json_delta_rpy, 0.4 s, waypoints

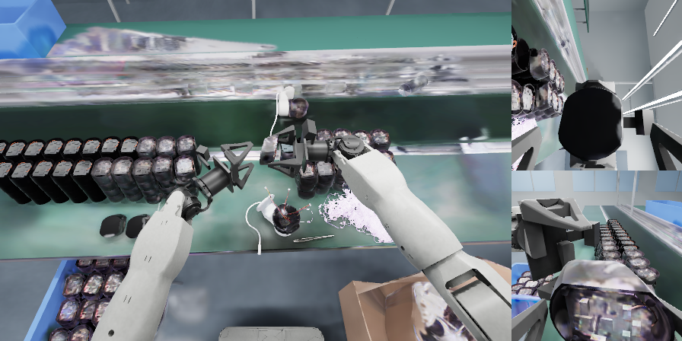R 579 21 279, 0 100 -1, 100 0 0, 85. L 559 83 284, 67 -74 0, -1 -1 100, 89. Base. Head 0 58. Camera 160 60 834, 54 1 -84, 0 -100 -1

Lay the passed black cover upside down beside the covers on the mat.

{"right": {"rotation": {"roll": 0.0, "pitch": 0.1, "yaw": 0.0}, "grip": 0.76}, "left": {"position": {"x": 11.9, "y": -44.2, "z": -3.0}, "rotation": {"roll": -0.5, "pitch": -0.1, "yaw": -0.1}, "grip": 1.00}}
